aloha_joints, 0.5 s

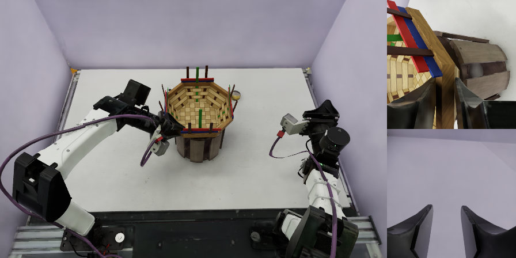R joints -27 60 27 30 -22 -92, 346 -438 267, 100 -6 -3, 3 3 100, 32. L joints -28 89 76 -46 55 108, 277 21 230, -13 -86 -49, -51 48 -71, 19. Camera -169 -10 927, 55 -1 -84, -1 -100 1
[-0.495, 1.550, 1.332, -0.809, 0.965, 1.880, 0.22, -0.465, 1.042, 0.468, 0.532, -0.391, -1.608, 0.37]

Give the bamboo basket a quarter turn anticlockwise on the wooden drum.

[-0.510, 1.530, 1.410, -0.822, 0.896, 1.718, 0.07, -0.465, 1.042, 0.468, 0.533, -0.391, -1.608, 0.37]
